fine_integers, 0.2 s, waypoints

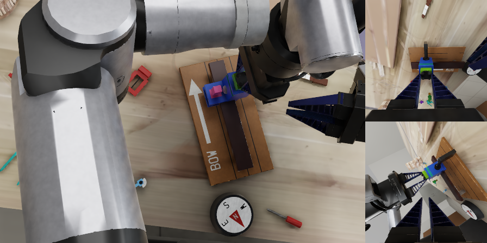R 291 -32 157, 14 96 -26, -46 -17 -87, 18. L 339 48 124, -1 2 -100, -94 -35 0, 28. Camera 126 220 847, 17 -10 -98, 9 -99 12
29133,-3157,15676,-17570,5366,2179,1823,33886,4846,12447,-25776,17814,297,2798

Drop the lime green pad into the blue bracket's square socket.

29116,-3166,15672,-17568,5363,2170,1799,33886,4848,12144,-25784,17792,310,0
